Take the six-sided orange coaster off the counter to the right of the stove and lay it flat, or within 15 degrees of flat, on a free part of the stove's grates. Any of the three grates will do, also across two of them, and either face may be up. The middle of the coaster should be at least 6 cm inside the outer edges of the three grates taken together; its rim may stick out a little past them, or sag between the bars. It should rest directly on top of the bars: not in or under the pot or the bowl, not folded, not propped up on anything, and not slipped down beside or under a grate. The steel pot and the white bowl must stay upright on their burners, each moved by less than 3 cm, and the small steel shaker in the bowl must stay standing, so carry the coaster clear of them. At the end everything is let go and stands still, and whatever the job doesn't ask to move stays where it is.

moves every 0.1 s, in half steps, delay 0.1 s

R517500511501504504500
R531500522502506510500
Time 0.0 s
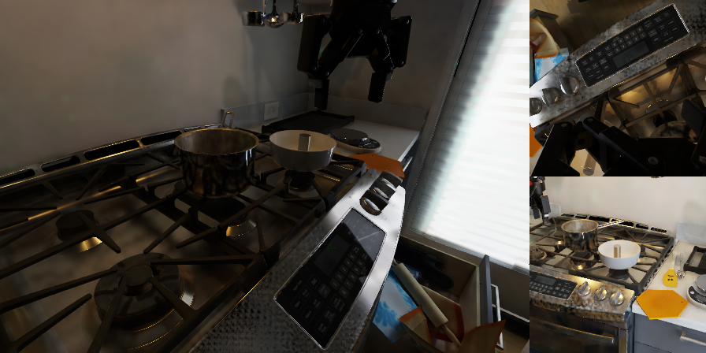C527 R533518339506600504408507461088e609410257

R563502544502514520500
R589502561504518530500
R619504577506524540500
R637508585508526545500
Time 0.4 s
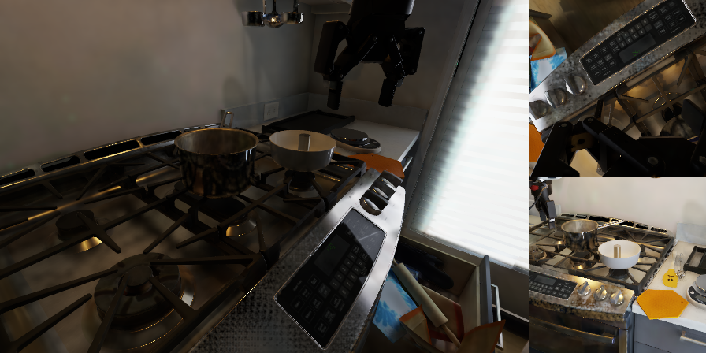C527 R540520346499600504405500467088e612410257

R643514588508530549494
R642520588508530549494
R636528590509532551494
R628534593511532551500
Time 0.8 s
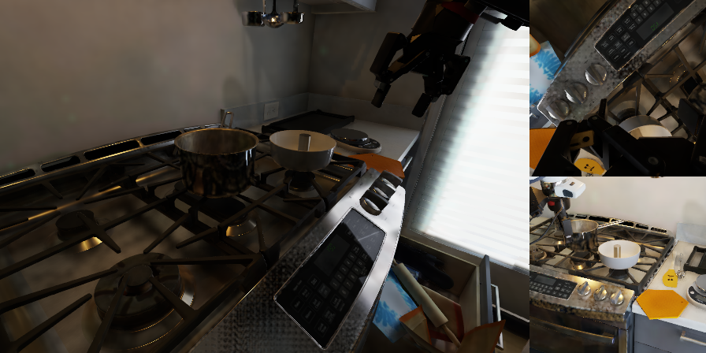C527 R562523361476597508404478483082e619410256

R626542600510532549500
R619550606508532549500
R612560615508534547500
R613564627508534547500
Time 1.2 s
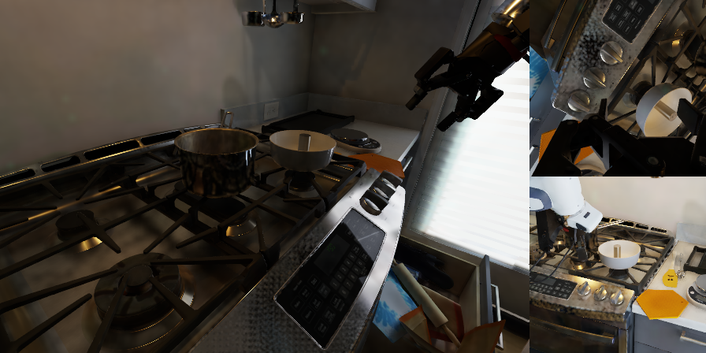C527 R582529373452586518413451498081e623410264

R614570639509534543494
R611574646507532541494
R610588650508532539493
R610608650507530535500
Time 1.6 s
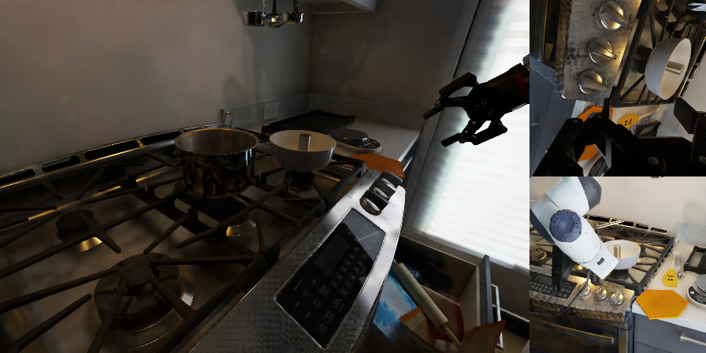C527 R597536388433566533434426513075e617412285

R609646636505528532500
R612686613498526529500
R597702592494522530500
R579686585495518532500
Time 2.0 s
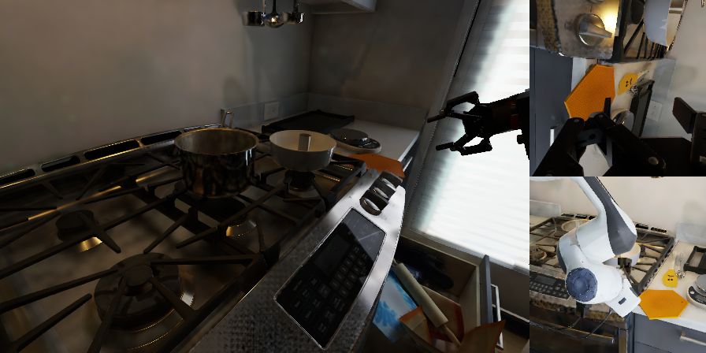C527 R611547407428549549453414519073e602426316

R555636578500514529500
R540590573503512526500
R524542556506506517500
R513510542504504511500
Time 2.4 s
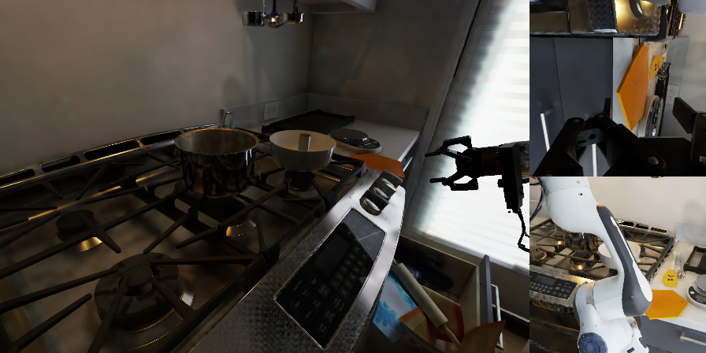C527 R620570415427542554466409524073e605448338

R507490531504502507500
R501482526504502507500
R503484522504502507500
R502486518504502507500
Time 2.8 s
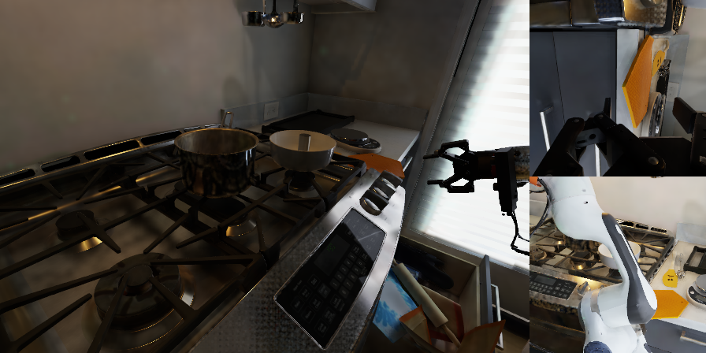C527 R621572417427540555467409523073e606452340

R503490514501502506500
R504494509
R503498503
hold
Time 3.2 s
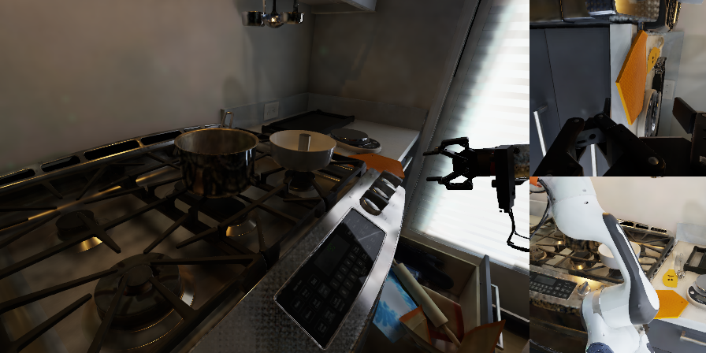C527 R621570419426538556470408523073e607452340

hold
hold
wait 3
R489518506503500503495
R480536510506500507495
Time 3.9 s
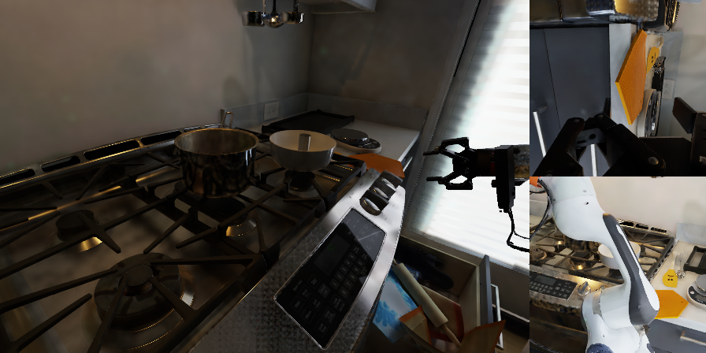C527 R621570419426537556470407523073e608452340

R462554522510500510492
R451566531513498514500
R448558536515498513488
R449546539515498511492
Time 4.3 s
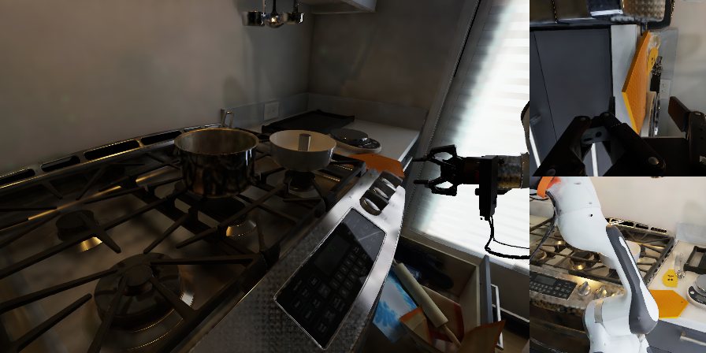C527 R615576423424531558477405520064e609458343

R453528541514498509487
R456514542512498508494
R472502531509498504483
R488496519507498503488
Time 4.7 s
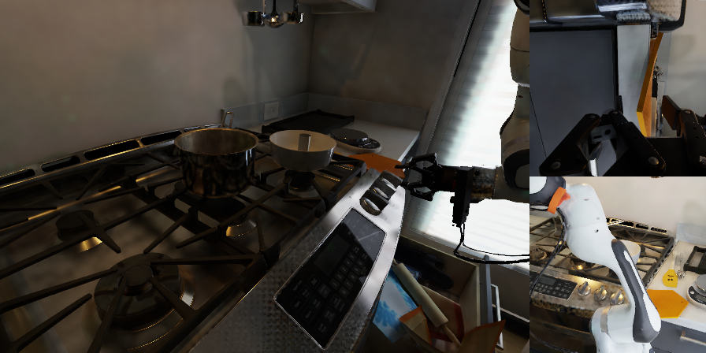C527 R607581428422523559483403516049e609465346

R500488508506500499478
R507482503504500499488
R506478499504500499477
R503474497504500499487
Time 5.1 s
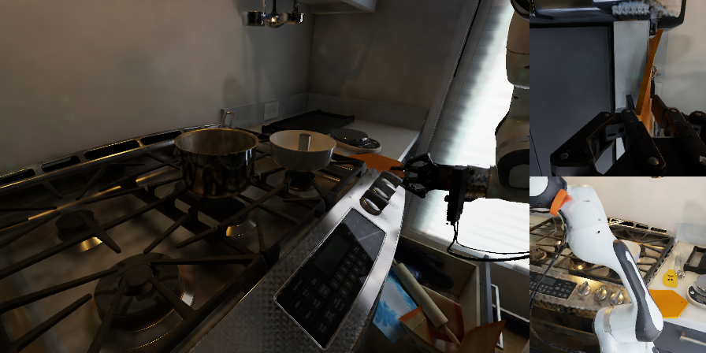C527 R606581430422521559484402514026e609466346

R502476498502500498474
R501480496502500498482
R501486494501500496486
R501490494499500496490
